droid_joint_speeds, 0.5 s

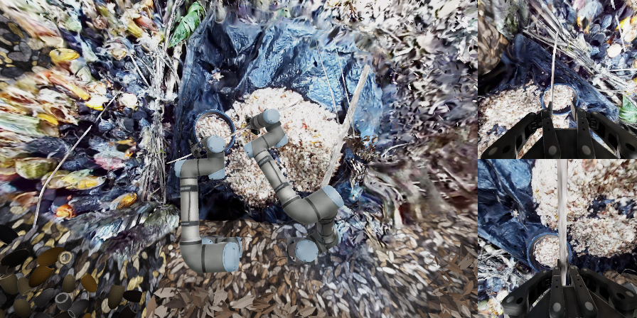R joints -60 -114 -71 -62 104 90, 688 40 434, 21 40 -89, -80 -46 -39, 14. L joints -86 -85 -88 -76 108 -115, 538 268 550, 33 33 -88, 77 45 45, 44. Camera 13 5 1970, 30 5 -95, 2 -100 -5

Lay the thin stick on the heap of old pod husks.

[0.02, -0.02, 0.03, 0.00, 0.01, 0.00, 0.99, -0.04, -0.02, 0.01, -0.01, 0.01, -0.02, 0.50]
